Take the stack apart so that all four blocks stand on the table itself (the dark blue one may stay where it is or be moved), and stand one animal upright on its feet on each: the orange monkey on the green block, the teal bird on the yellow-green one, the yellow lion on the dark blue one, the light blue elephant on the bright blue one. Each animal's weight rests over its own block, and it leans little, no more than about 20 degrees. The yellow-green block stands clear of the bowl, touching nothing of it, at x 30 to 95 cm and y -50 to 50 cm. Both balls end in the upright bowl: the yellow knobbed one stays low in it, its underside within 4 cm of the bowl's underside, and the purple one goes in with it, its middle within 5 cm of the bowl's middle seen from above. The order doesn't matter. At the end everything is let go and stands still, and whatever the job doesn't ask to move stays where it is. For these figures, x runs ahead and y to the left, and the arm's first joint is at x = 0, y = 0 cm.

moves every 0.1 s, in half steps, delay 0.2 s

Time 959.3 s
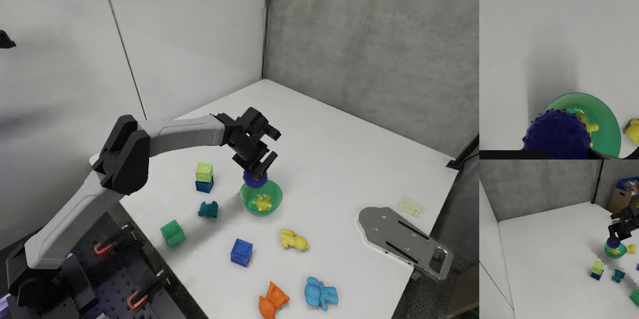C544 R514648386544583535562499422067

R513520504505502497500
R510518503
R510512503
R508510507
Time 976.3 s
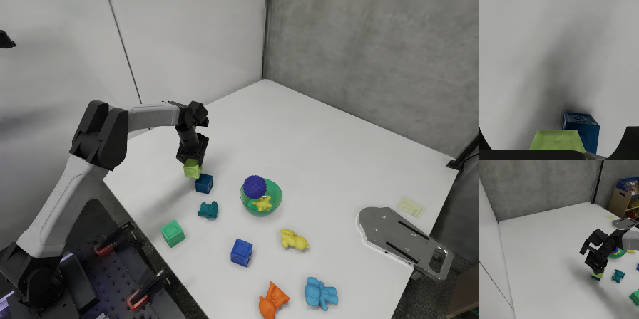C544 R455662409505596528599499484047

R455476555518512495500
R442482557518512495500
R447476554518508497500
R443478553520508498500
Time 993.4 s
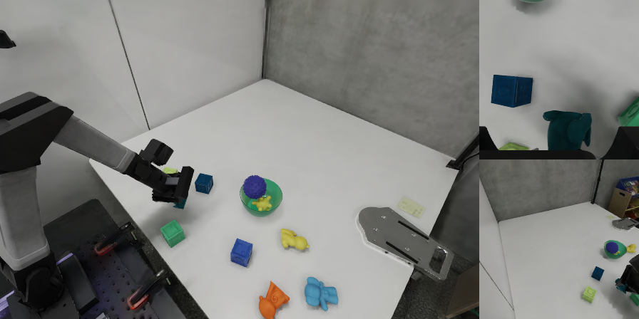C544 R444664377538588528482536409041

R464434560530510550500
R468436561528512551500
R473446565523514554500
R475460563517514556500
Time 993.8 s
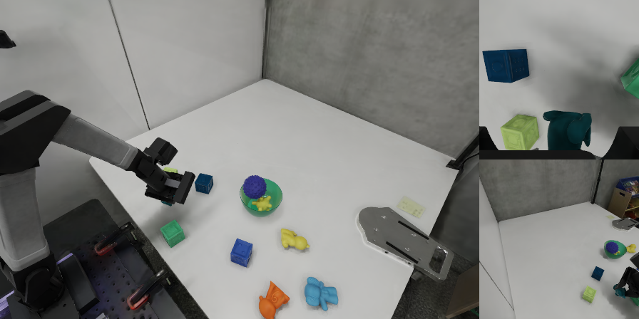C544 R436660380514593535468537413041

R482470568515514557500
R485470571513514557500
R495468580514516555500
R501468587514516555500
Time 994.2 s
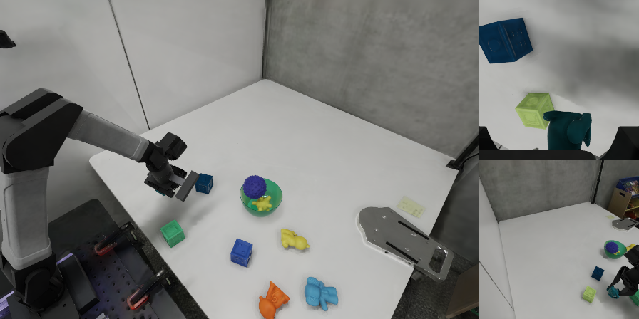C544 R432656389491591540453532417041

R504472585511516556500
R505476582509516557500
R507480574507516555500
R508482566507516551500
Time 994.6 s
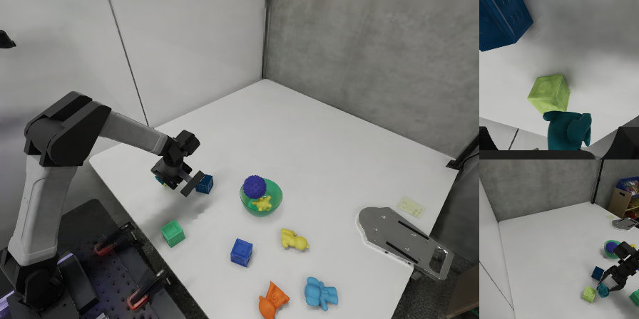C544 R431655402470585544441520422041

R509480545507512538500
R507492530504510527500
R510500522504508520500
R511508518503506516500
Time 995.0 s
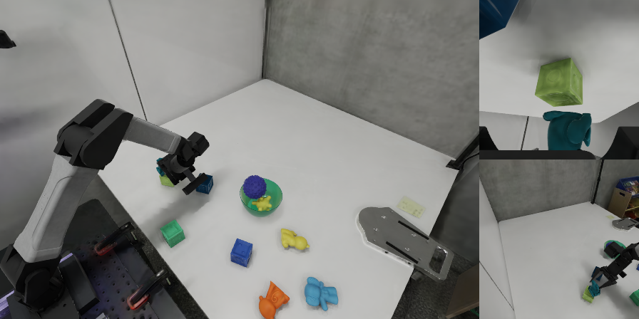C544 R431656411455575548434508426041

R513510517503506511500
R515506513504504506500
R517502514504504501500
R517502512
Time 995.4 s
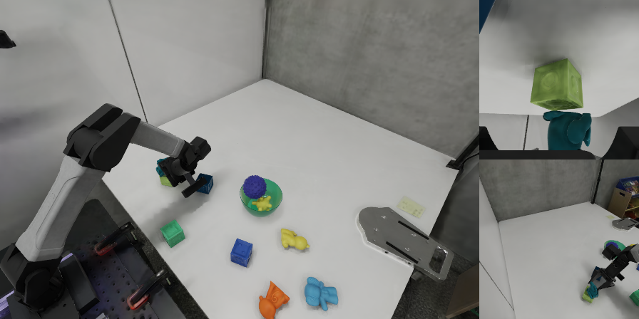C544 R430659412450572548432502427041

R517506512
R516508509
R514502509
R514496509
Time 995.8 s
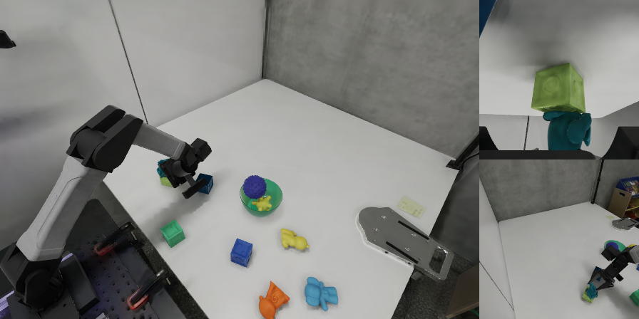C544 R430661412450572549432503427041

R516494509
R514494509
R516494509
R515494507
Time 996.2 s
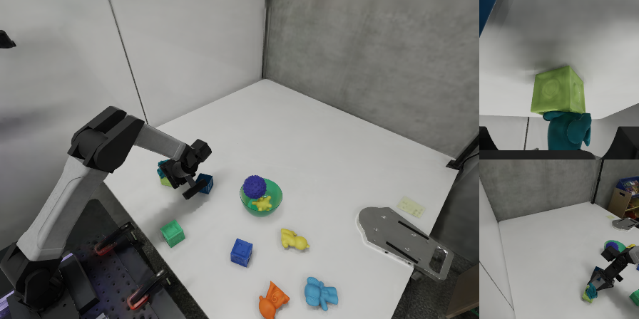C544 R430661412450572549432503427041

R510496503
R504498501
hold
hold
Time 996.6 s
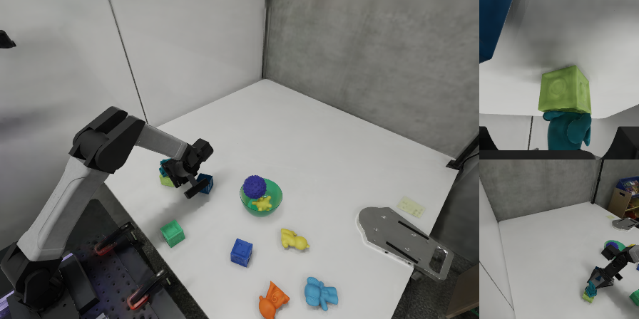C544 R432661413451571550431503428041

hold
R497500501502498501532
R497500501502498501532
R498500499500500500521
hold
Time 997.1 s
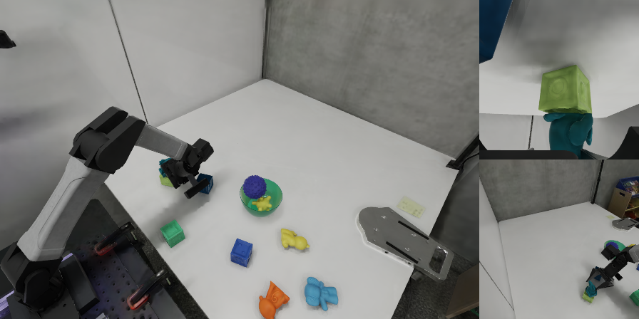C544 R432661413451571551431503428063

hold
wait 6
R513472487503504499500
R527444475506508496500
R540438462506512496500
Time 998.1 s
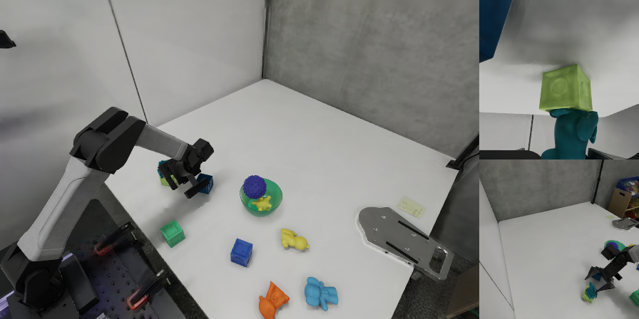C544 R432661413451570551431503428074

R552430464506516494500
R550438462504514493500
R541454459501510492500
R543452459501506485495
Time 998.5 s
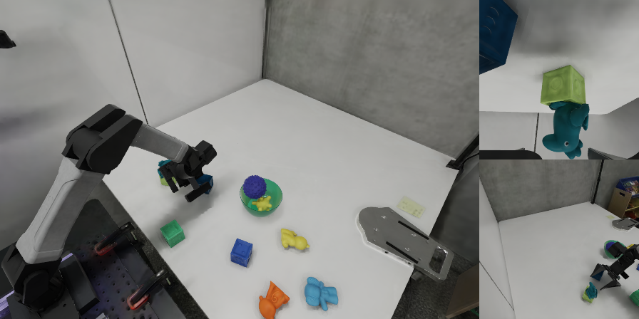C544 R437656407454570554426503433074

R547444460499504477495
R560418469504498461493
R571400477507494447495
R580408482509490440494
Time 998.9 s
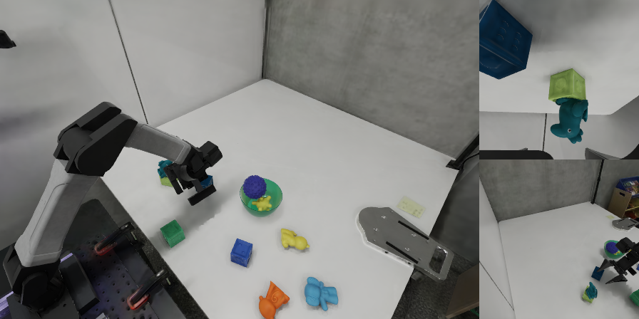C544 R444651401460573555423506436067

R590418487509488434500
R594438482505488434500
R594452476500488435500
R596460470496488436500
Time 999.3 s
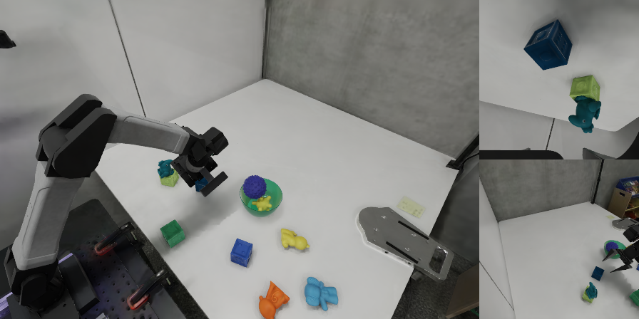C544 R455641399477579556429526434061

R598458469494488433500
R601456468493488432500
R603452466493488432500
R579452477496492448500
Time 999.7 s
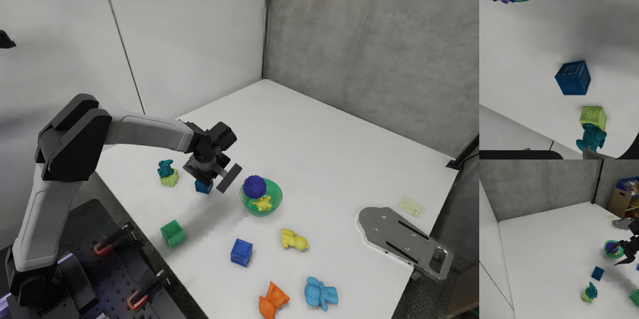C544 R468641394496585553442541430061

R578452473493492449500
R584452468490492448500
R575450476491494455500
R584446468490496453500
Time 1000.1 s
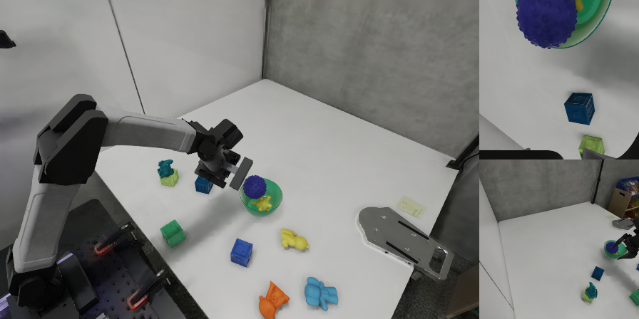C544 R479640390513586549455549425061

R588446463489496450500
R576446468489496456500
R579442463485496455500
R587438459484496451500
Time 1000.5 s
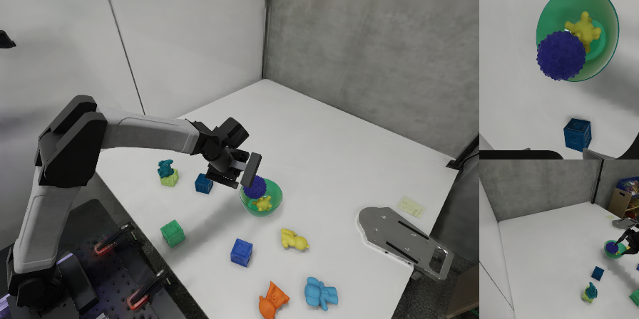C544 R489640385527586544466551421061

R579440465487496456500
R580448455482498458500
R584456449478498457500
R577458456479498460500
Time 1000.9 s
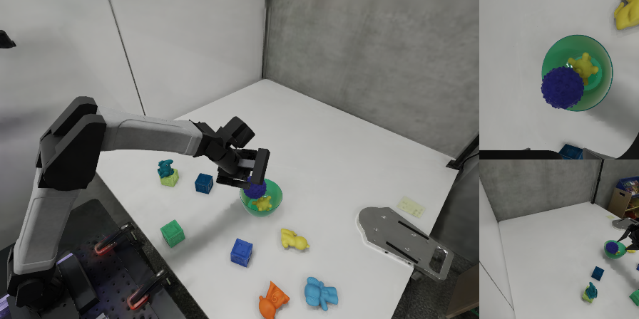C544 R499639378542583537476549416061

R577470449476498463500
R579480444473500466500
R574486446474500469500
R576500441470502469500
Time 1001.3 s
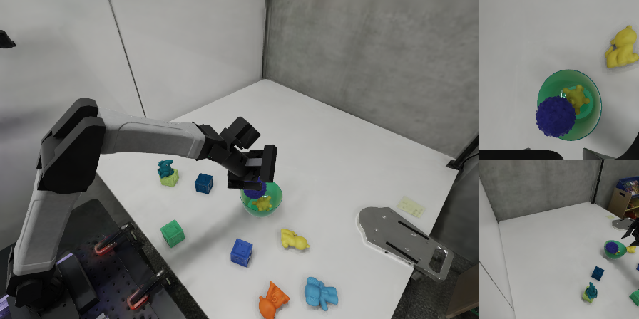C544 R508638373554579530484544412061

R572516435467502472500
R563526436466504476500
R557542434466504481500
R553554433466504483500
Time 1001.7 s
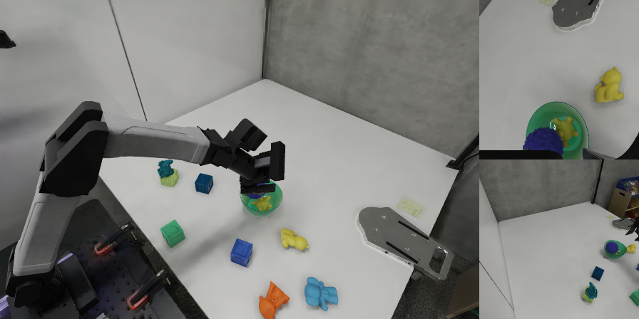C544 R520637365567572521490537408061

R548570429465506484500
R526566439471504493500
R512582443471504499500
R510590451475504498500
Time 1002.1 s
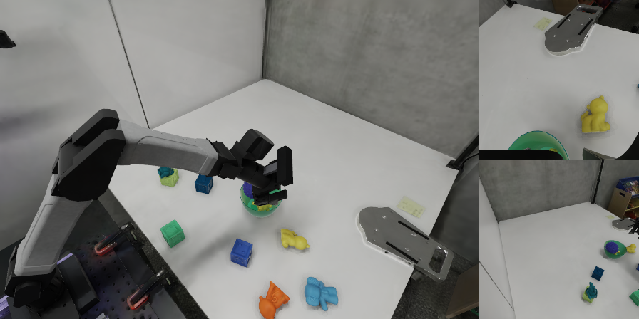C544 R530641358576564512492528404061

R514600450476504496500
R503592453479504501500
R502590450478504503500
R504578455481504500500
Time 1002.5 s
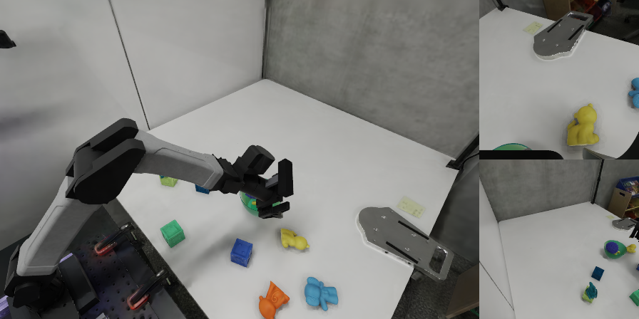C544 R533651353580560505491520402061

R507572458482504498500
R501574458483504501500
R495562465484502503500
R497552470488502505500
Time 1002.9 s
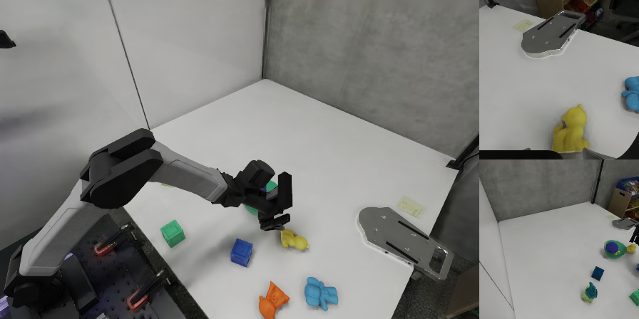C544 R536660349582557501490515402061

R504542476490502505500
R509538480492502504500
R514532482493502502500
R521520486
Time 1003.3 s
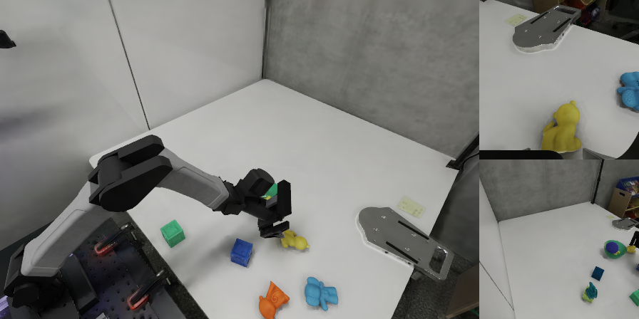C544 R536666347582558498489512401061

R525508489
R526506492496500494500
R523506493
R517508493
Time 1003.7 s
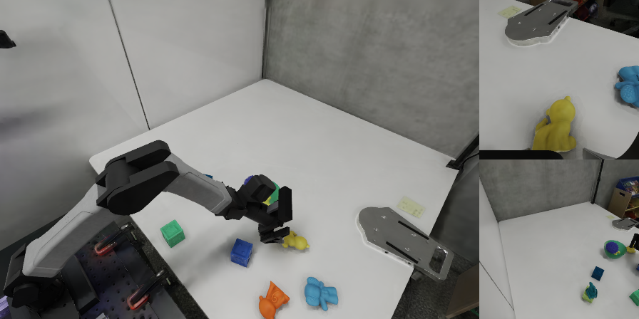C544 R537670345581559497489510401061

R513506492
R513502492
R513500492
R509500492
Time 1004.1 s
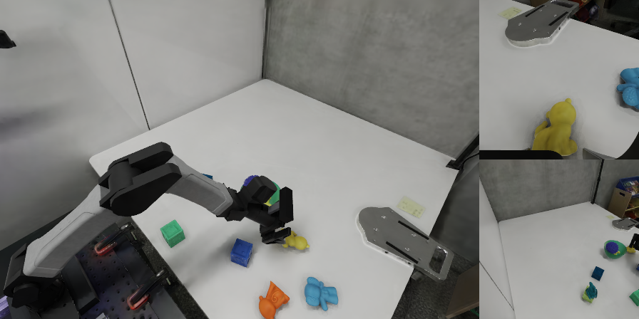C544 R538671345581558497489510401061

R504502495
hold
hold
hold
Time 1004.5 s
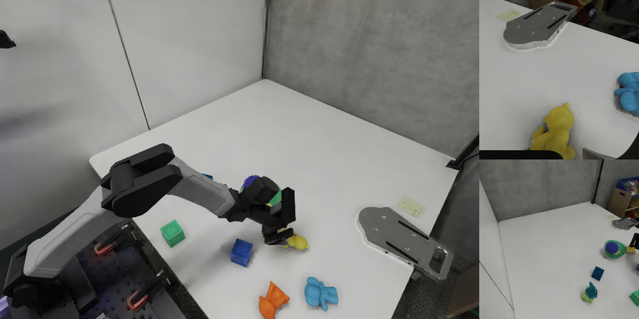C544 R539671344582557496489509401061

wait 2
R515514501501498503500
R530526499
R537536495
R532540493502496507500
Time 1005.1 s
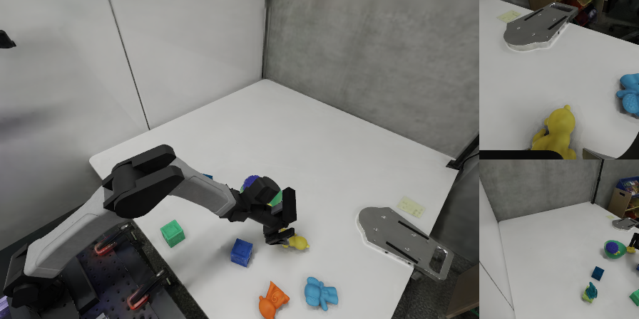C544 R541672345582556496489509401061

R520532498502494507500
R518522502503494503500
R517514506
R517514506501496503500
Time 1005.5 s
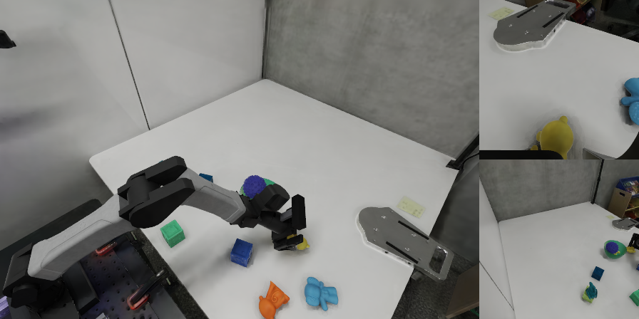C544 R547677342582557495488508401061

R512516502
R510518501
R509518499501498503500
R509516499
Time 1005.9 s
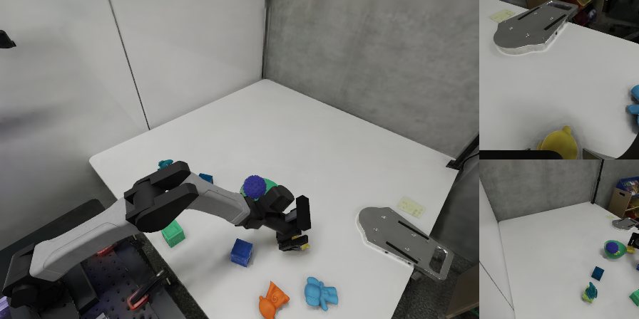C544 R551678343583556495488509401061

R509516499
R506512500
R502510501
R497508503
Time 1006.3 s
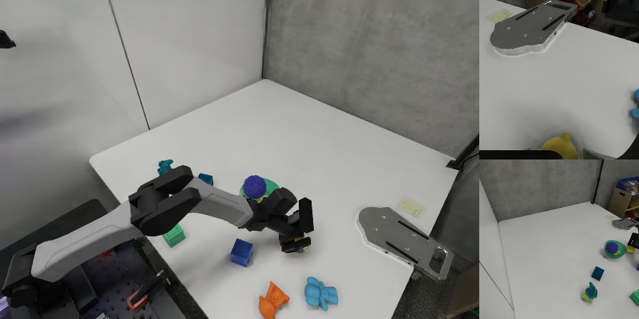C544 R553680342583556495488509401061

R494508504
R492508504
R492508504
R494508504
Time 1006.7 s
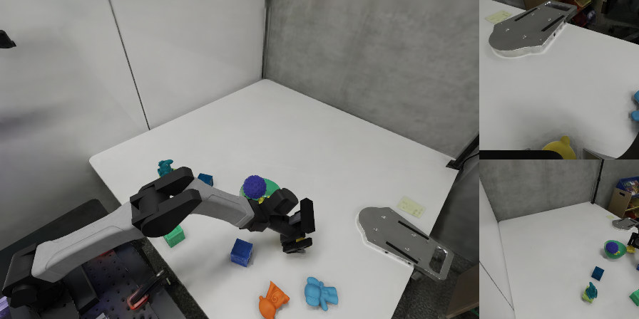C544 R554680342583556495487509401061

R496506501
R497504501
hold
hold
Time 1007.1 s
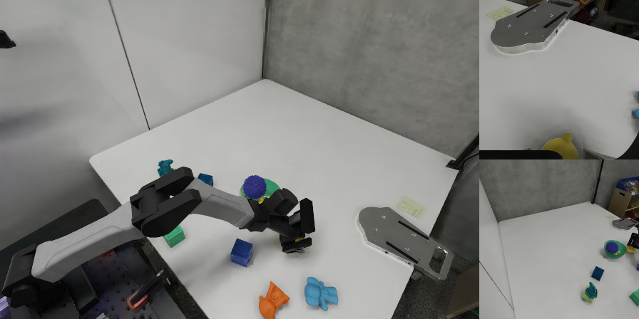C544 R553681343582557496489510401061

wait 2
R499502497498502499495
R499502497498502499495
R498502499498500499489
R500502500500500500489
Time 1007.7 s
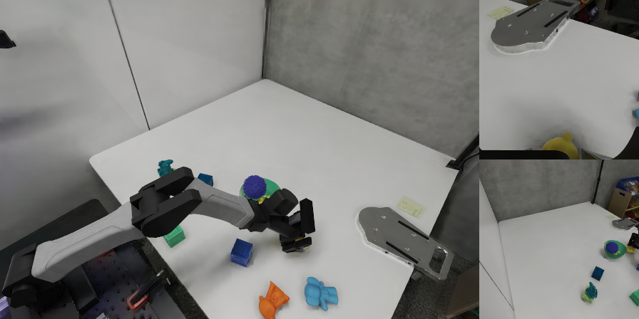C544 R553681343582557497489510401056

R500500500500500500489
R500500500500500500489
R500500500500500500489
R500500500500502500489
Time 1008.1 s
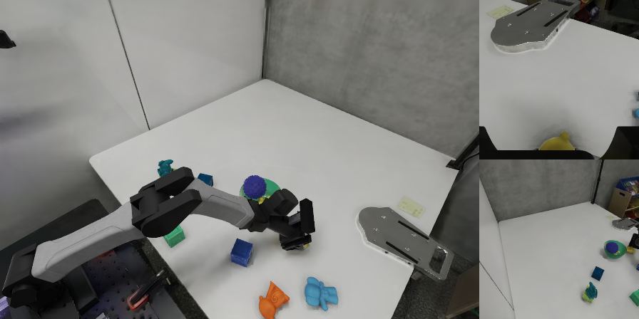C544 R553681343582557497489509401039

R500500500500502500495
R500500500500502500495
R500500500500502500495
R500500500500502500505
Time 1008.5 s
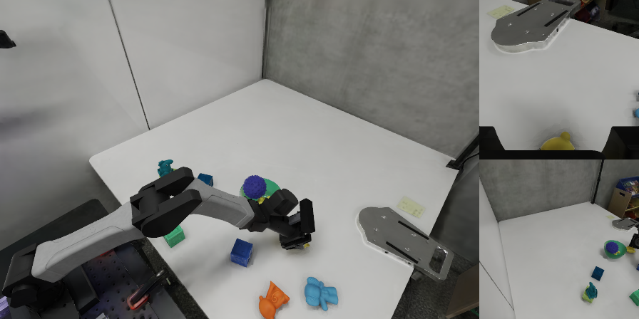C544 R553681343582557497489510401035

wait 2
R506450502501500496500
R511400504502500492500
R507372511502500492500
R506344519506500489500
R514354521507500484500
R501356528509502486500
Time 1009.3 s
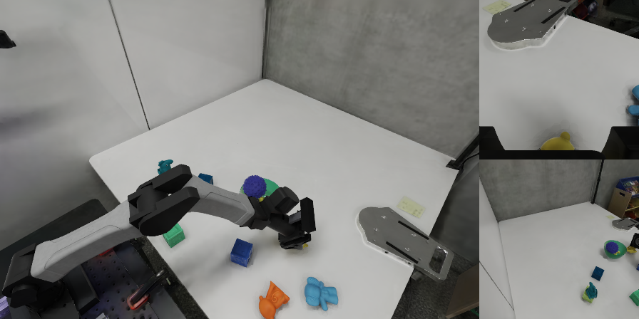C544 R552678342580560495488507401035

R480368536507502492500
R452364550505504497500
R438346566508502496500
R458364558509502490500
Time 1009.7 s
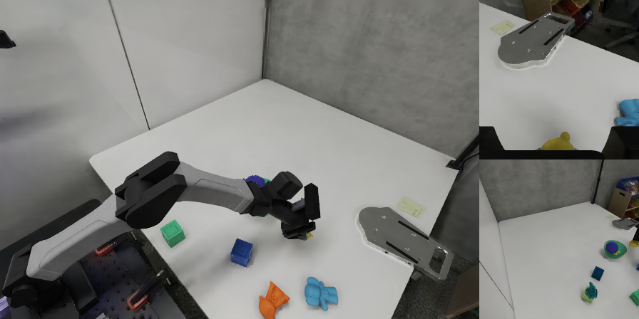C544 R551664343580560493486508401035

R462374553513502487500
R450398543511506493500
R435414540507506498500
R450422536508504496500
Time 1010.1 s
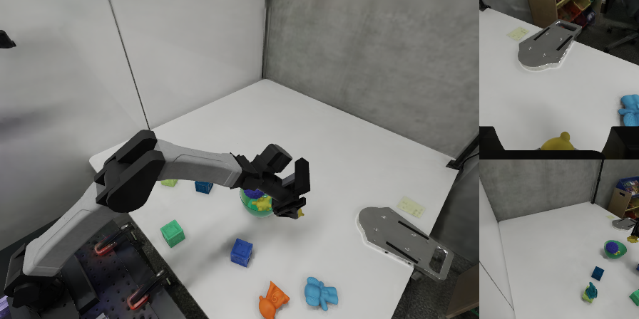C544 R544650351580560493485509402035

R445418545509504492500
R435416544509506492500
R423416542508506494500
R441422538509504492500
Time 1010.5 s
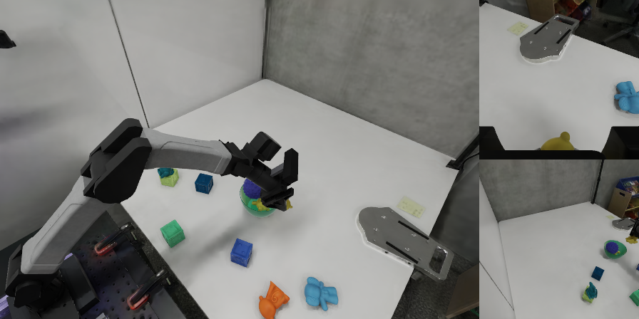C544 R533646356577563490481508402035

R440424537511504491500
R431430530509506490500
R417432530508508494500
R433436531509506492500
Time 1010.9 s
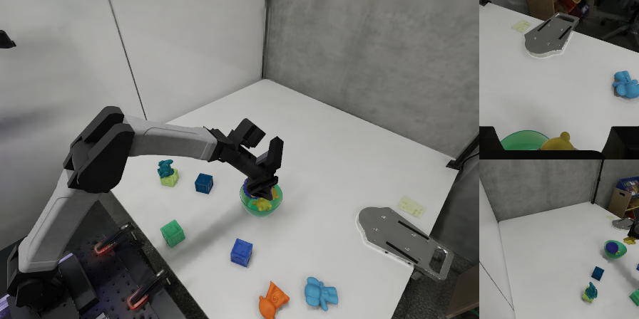C544 R524641361577563489479508403035

R433438531509506490500
R426444522509506490500
R412450520507506492500
R430452521509506490500
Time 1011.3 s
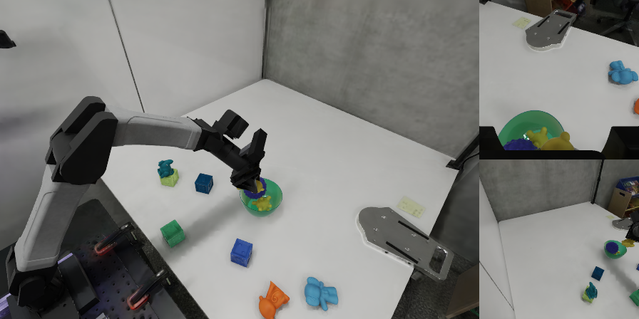C544 R514639365576563487477508403035

R434464523510506489500
R429480517510506489500
R419492516508506488500
R439482518510504489500
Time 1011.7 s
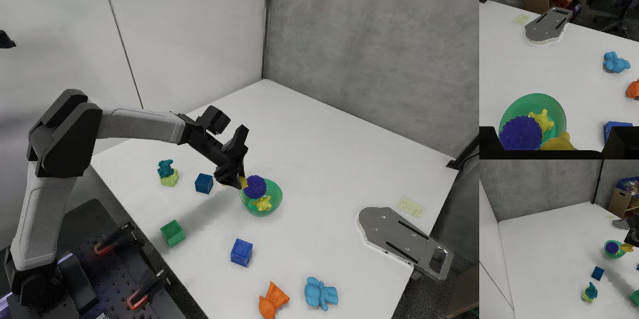C544 R502639368577562484475507403035

R456494517513504487500
R466506514513504485500
R460528506510504489500
R461520509507502492500
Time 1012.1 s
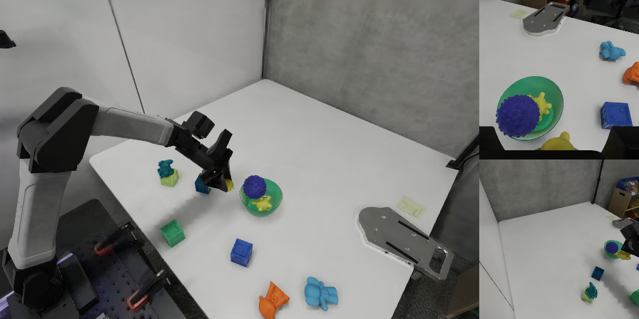C544 R493644370578560483473507404035

R467534506506500494500
R473552504506500494500
R466578495
R465570491
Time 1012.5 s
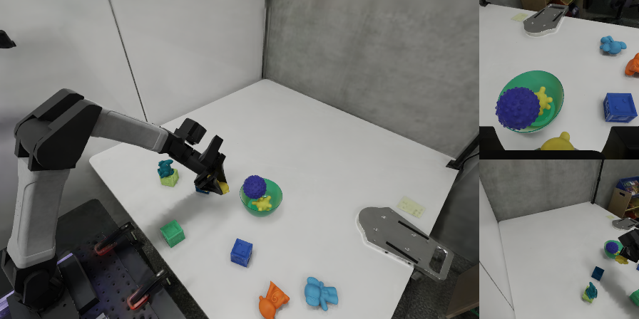C544 R490649371581557484472513405035

R464570488
R469564492500500500500
R466570489
R464566486497498503500
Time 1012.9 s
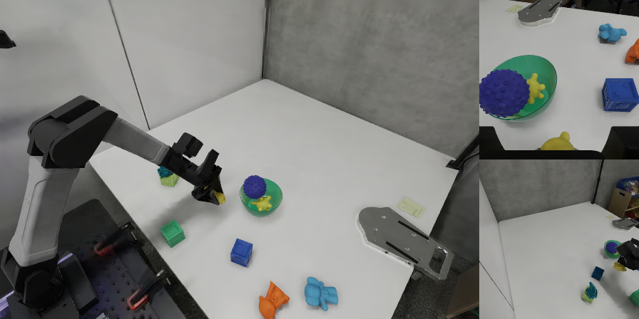C544 R486662369581556483472512405035

R470556488
R480540496
R484534499500498500500
R482530496
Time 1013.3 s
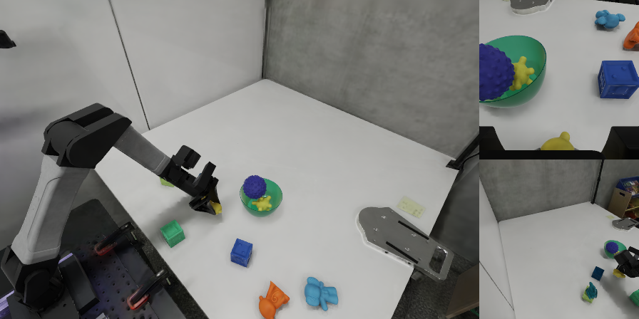C544 R483672367580557482471510405035

R484526499
R487514502
R487512502
R488512505
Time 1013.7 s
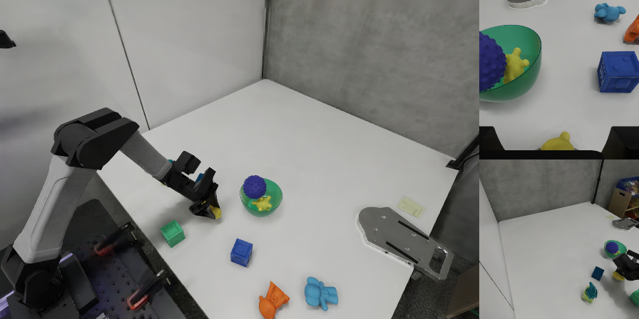C544 R483677366580557481471509405035

R490516505
R490516505
R493510508
R494500511
